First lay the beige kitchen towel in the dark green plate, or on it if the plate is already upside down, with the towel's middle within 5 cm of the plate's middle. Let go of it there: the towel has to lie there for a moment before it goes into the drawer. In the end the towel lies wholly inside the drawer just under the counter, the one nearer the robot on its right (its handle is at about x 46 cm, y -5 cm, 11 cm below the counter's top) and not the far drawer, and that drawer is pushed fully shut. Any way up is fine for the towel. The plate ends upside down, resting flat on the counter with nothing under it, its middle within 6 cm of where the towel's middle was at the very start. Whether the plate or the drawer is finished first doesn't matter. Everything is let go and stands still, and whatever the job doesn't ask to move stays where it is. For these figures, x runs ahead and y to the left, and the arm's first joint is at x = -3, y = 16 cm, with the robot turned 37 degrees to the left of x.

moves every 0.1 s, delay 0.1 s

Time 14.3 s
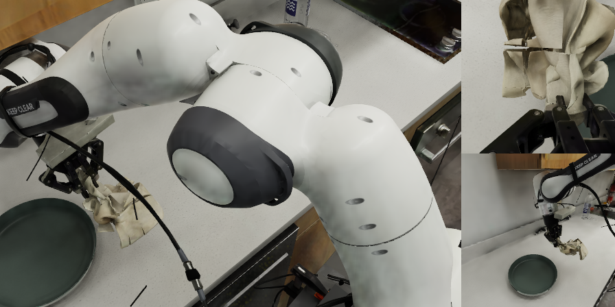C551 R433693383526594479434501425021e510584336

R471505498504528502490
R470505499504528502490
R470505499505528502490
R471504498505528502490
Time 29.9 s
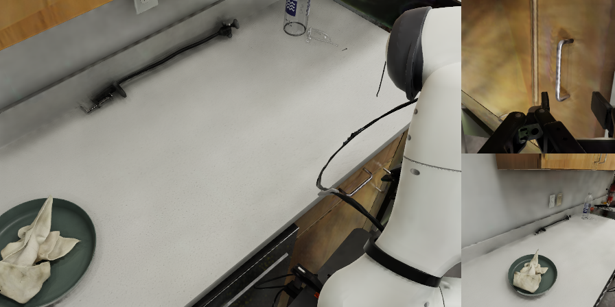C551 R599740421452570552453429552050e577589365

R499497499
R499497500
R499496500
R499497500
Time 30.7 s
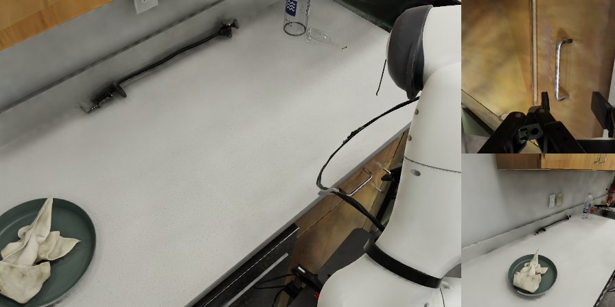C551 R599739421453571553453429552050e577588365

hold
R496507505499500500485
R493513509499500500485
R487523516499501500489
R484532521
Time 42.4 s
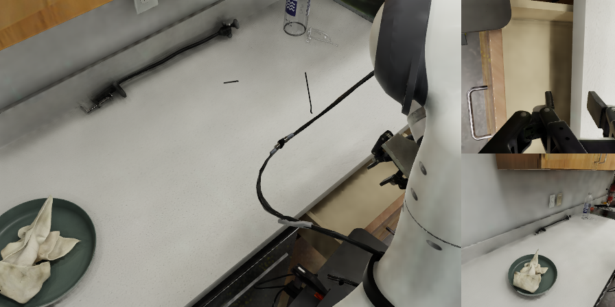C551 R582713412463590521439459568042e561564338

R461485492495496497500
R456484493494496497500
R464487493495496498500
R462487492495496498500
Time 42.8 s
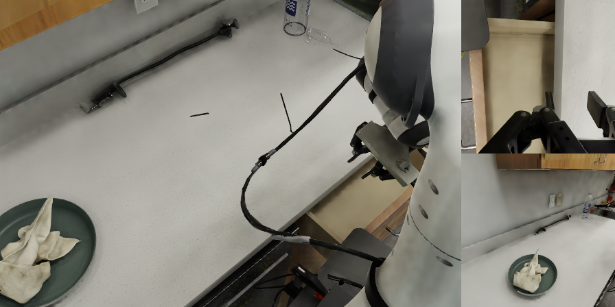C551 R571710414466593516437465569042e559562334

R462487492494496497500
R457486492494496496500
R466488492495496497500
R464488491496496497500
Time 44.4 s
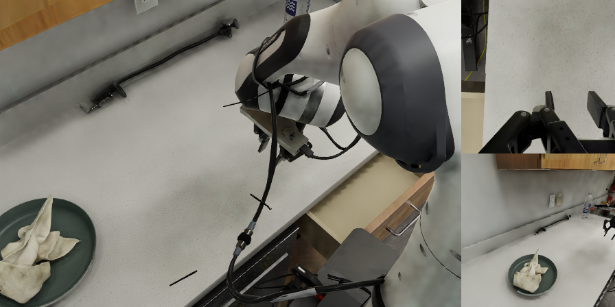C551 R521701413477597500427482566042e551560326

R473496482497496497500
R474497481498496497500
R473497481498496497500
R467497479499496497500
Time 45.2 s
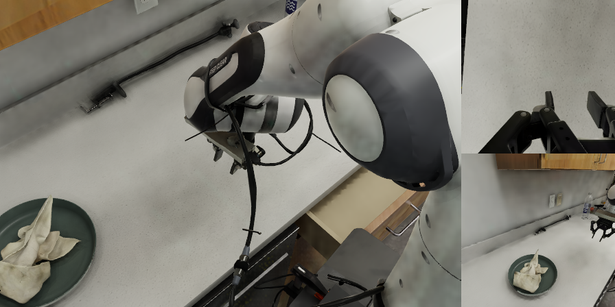C551 R498699406479598498423485562042e546560324

R475501484499497496500
R473502484500496496500
R472503485500496495500
R467503484500496495500
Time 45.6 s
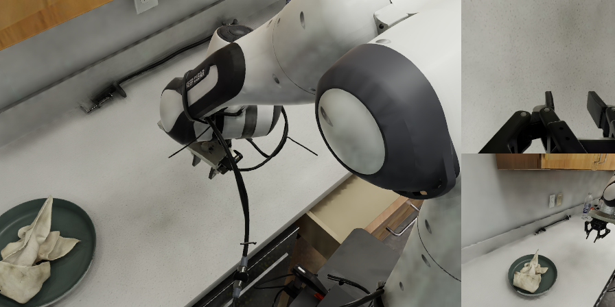C551 R488698402480598498422485561042e544560323

R475504487500496495500
R474504487500496495500
R472504487500496495500
R467504485500496495500
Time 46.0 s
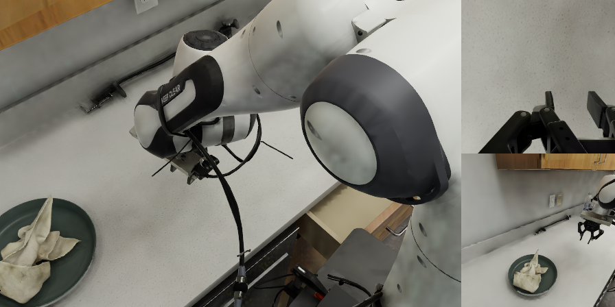C551 R476697398482598499420486559042e540561323

R475504488499497495500
R474504487499496495500
R473504487499496494500
R468503485499496494500
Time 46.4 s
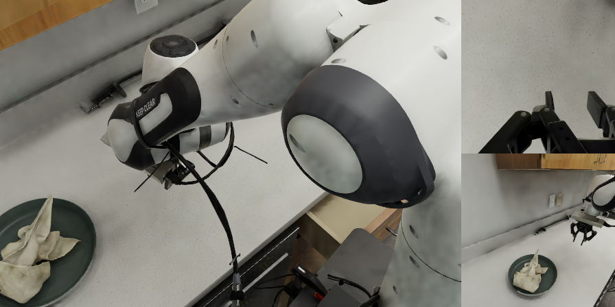C551 R464697394483599500419486557042e536563323

R477504487499496494500
R476504485498496493500
R475504485498496493500
R470503484498496492500
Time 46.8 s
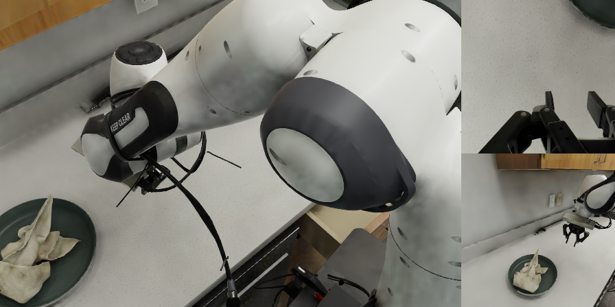C551 R453697391484599500418486555042e531565323

R479503488498496493500
R477503488499496493500
R475504488499496492500
R470503486499496492500
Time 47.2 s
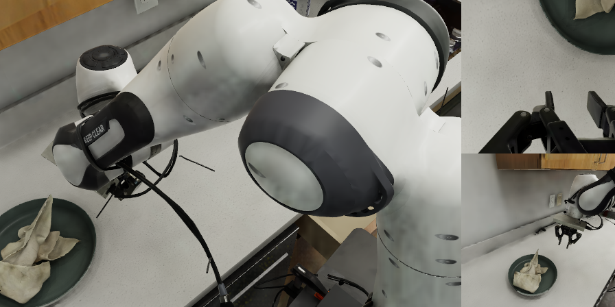C551 R442696387485599500416487553042e526567324

R478503489499497492500
R477504489499497492500
R476504489500496492500
R470503488500496492500
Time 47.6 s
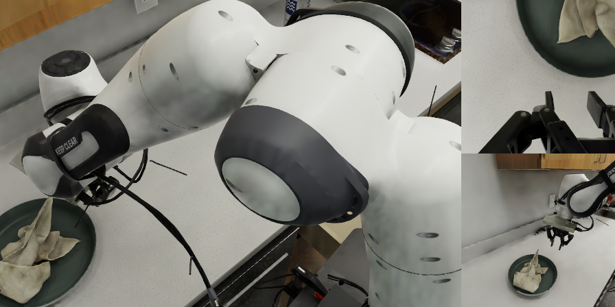C551 R431696383487599500415489552042e521570324

R479504491500496492500
R477504491500497492500
R475504492500497492500
R472503491500496492500
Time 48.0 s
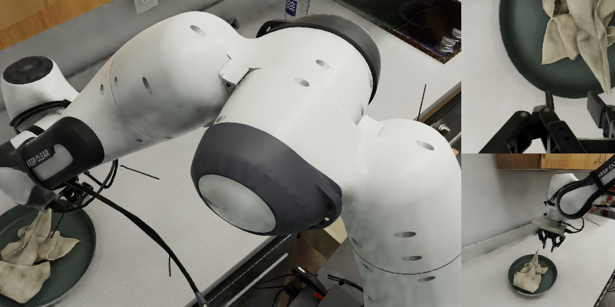C551 R420696379489599500414490550042e515574324

R479503493500496492500
R482504495501497492500
R486504497501497492500
R489504498501498492500
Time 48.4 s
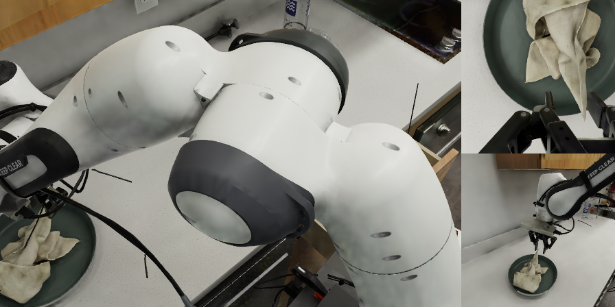C551 R410696375490600499413492548042e510578324

R492503498501498493500
R495503499501498493500
R498503500501498493500
R501503501501498493500
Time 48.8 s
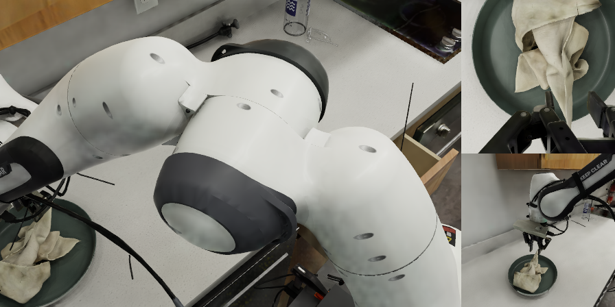C551 R404696374491600500412492547042e506581324

R502502502501498493500
R502502502501498493500
R502502501501498493500
R505503502501498493500
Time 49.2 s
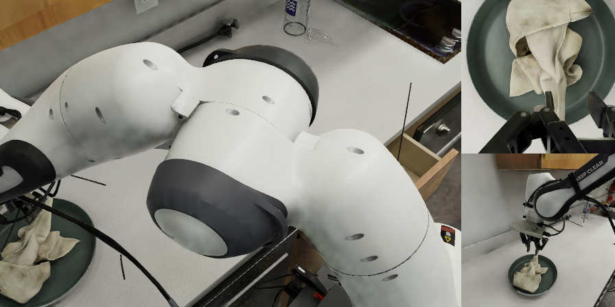C551 R401696373491600500412493547042e504583324

R508503502501498493500
R511503503501498493500
R512503504501498493500
R513502504501499493500
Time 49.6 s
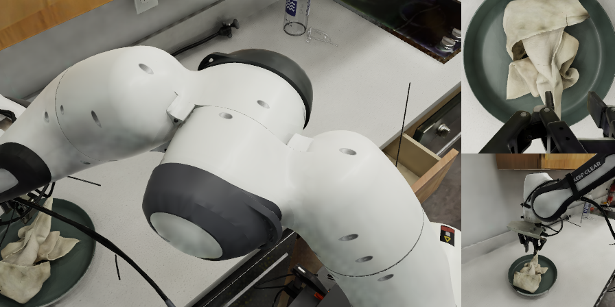C551 R399696373492600500412493546042e503584324

R513502504501499493500
R511502504501499495500
R507501503501499497500
R505501503
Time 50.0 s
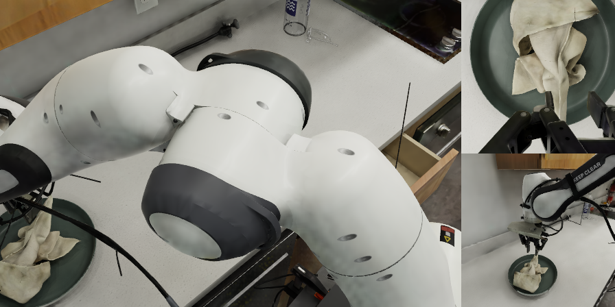C551 R401696373496600500411497545042e503584324

R503500502
R501500501
hold
hold
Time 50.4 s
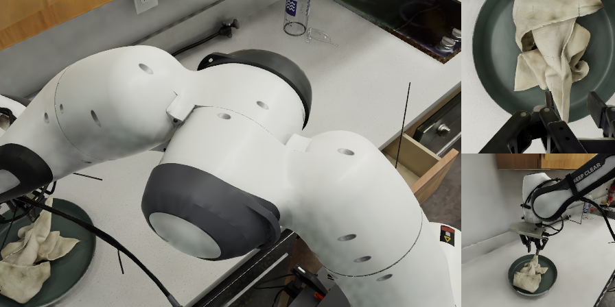C551 R402696374498600501411498545042e503584324

hold
R500508501500500500518
R500516502500500500518
R501526505500501500515
R500531507500501501506
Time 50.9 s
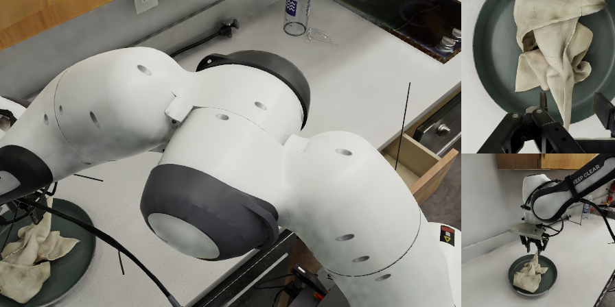C551 R403698373499600500411499545057e502585324

R498531508
R496522507
R495518505
R494513504500500503500
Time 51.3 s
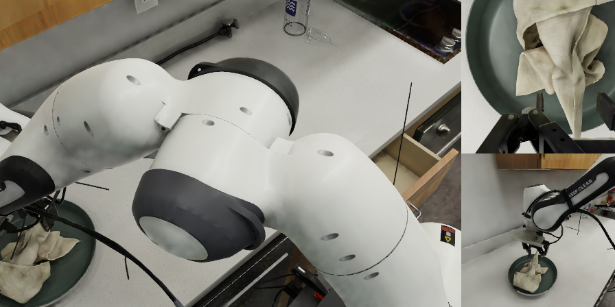C551 R405706375500600500411500546060e500588326

R493512504500500503500
R493512504500500503500
R494512504500500504500
R494512504500500504500
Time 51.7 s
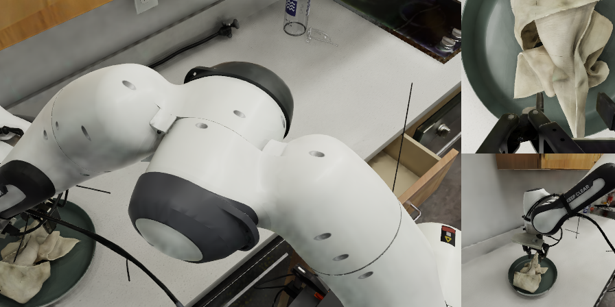C551 R405710376501600500411501546060e499590326

R494511504500500504500
R495510503500500504500
R495507502500500503500
R495504502499500503500
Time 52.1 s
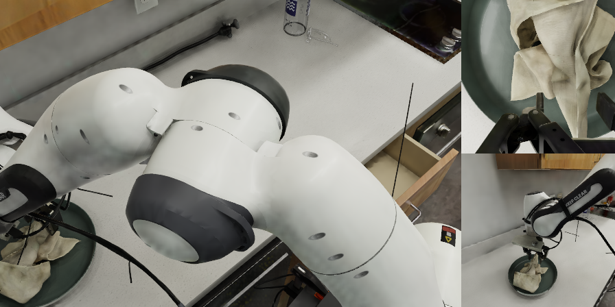C551 R405713376501600501411500546060e498592327

R494502501499500503500
R494501501499500504500
R495501501499500503500
R495502500499500503500
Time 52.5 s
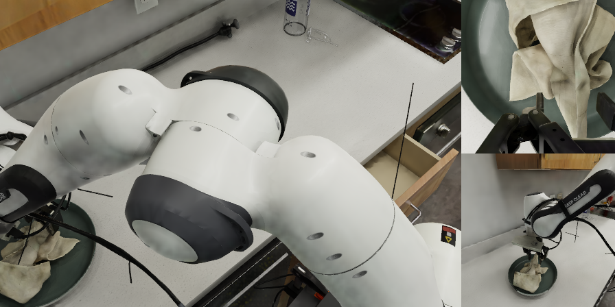C551 R405714377500600501411500546060e498592327

R495502499499499503500
R496502498499499503500
R498501498
R500500498
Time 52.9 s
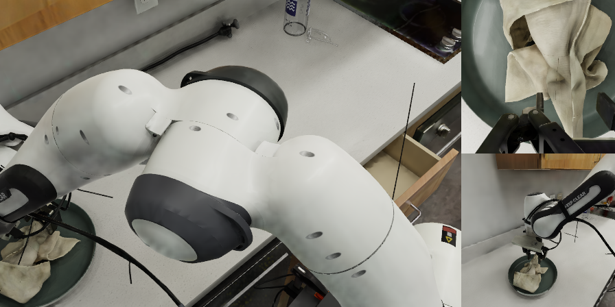C551 R403714377499600501411498546060e498592327

R501500498
R502500498
R502500498
R502500499
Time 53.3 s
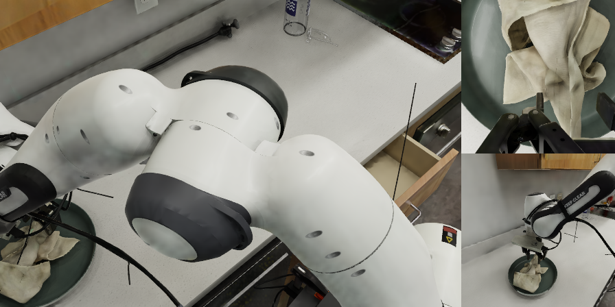C551 R403714377497600500411497546060e498593328

R502499499
R502499499
R502498499
R502498499
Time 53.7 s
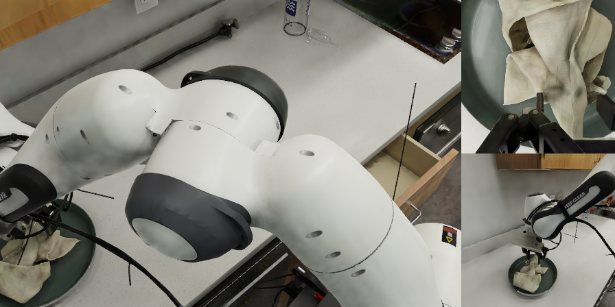C551 R403715377497600500411497546060e498593328

R501498500
R501498500
R501498500
R501498500
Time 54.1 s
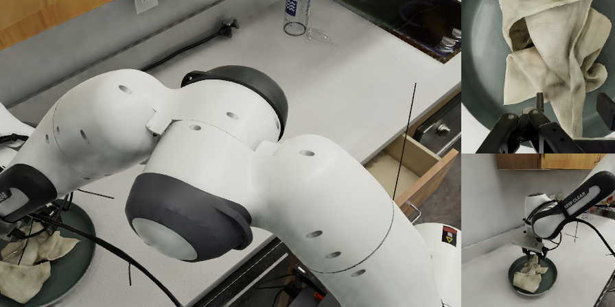C551 R403714377497600500411497546060e498592328

R501498500
hold
hold
hold
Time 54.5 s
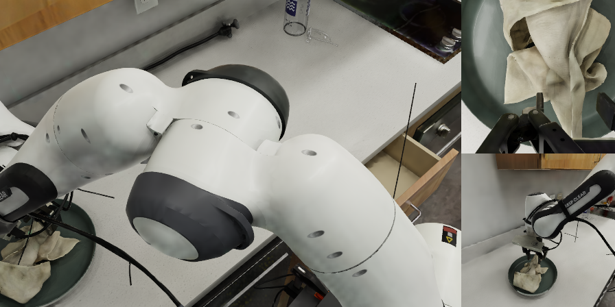C551 R403714377497600500411497546060e498592328

hold
hold
R500500500500500500460
R500500500500500500460
R500500500500500500460
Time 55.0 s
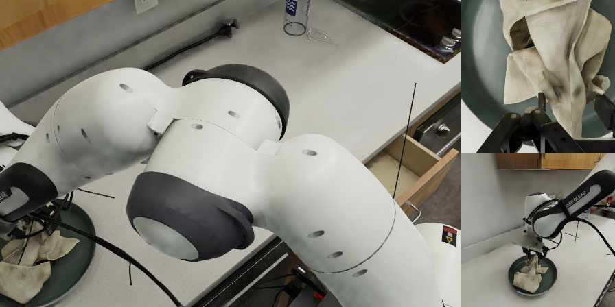C551 R403714377497600500411497546057e498592328

R500500500500500500460
R500500500500500500463
R500501500500500499470
R500501500500500499470
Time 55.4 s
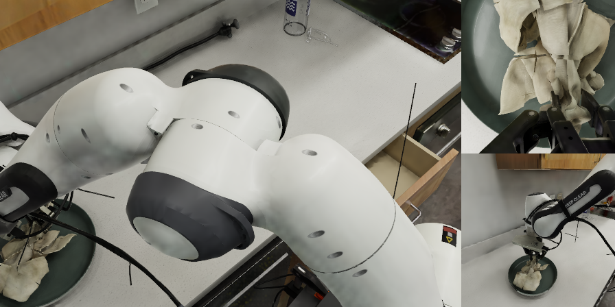C551 R403714377497600500411497546030e498592328

R500501500500500500470
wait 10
R501491500496500501490
R502482500492500503490
R504467501485500506490
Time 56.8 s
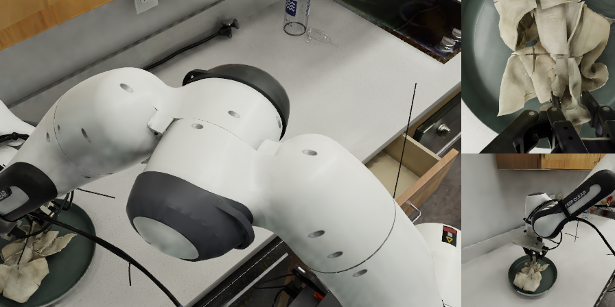C551 R403714377496600499411497546030e499591328

R506453501480500508490
R508444501477500509490
R509440500476499509490
R506456498483499506490
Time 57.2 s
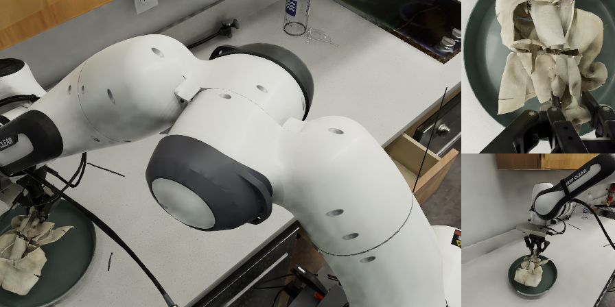C551 R404703378487597481412498547030e504588333

R502473496490499503490
R499489494495499501490
R497497492
R498499494
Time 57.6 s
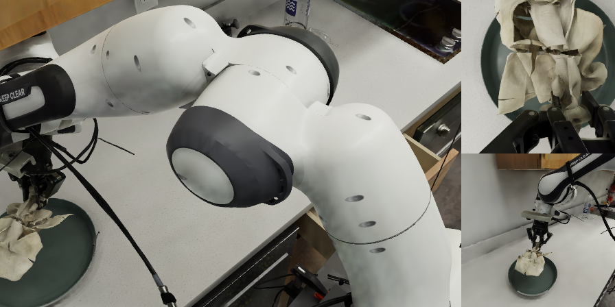C551 R406694378482594471412498547030e509584336

R499499497
hold
hold
R498499502
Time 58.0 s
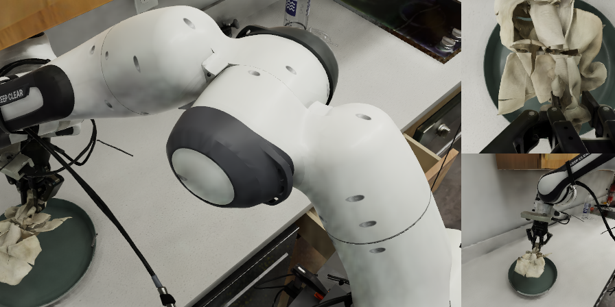C551 R406694376483594470411499546030e509584336

R498500502
R498501501
R498501501
hold
